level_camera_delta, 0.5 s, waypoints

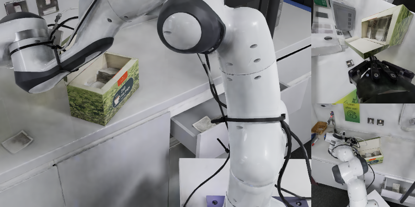R -307 572 1014, 25 55 80, -19 84 -51, 0. Camera 784, 0 59 81, 100 0 0

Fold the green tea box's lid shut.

R588526458496499499501
